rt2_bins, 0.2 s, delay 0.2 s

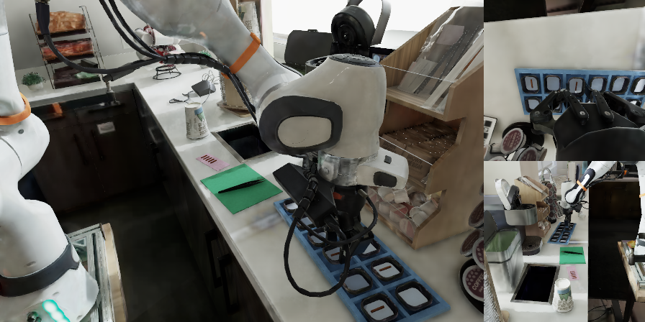R 502 -236 31, 0 -1 -100, 14 99 -1, 41. Camera 193 -551 468, 34 80 -49, 89 -44 -9

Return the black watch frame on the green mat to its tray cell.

0 128 128 124 128 128 128 251
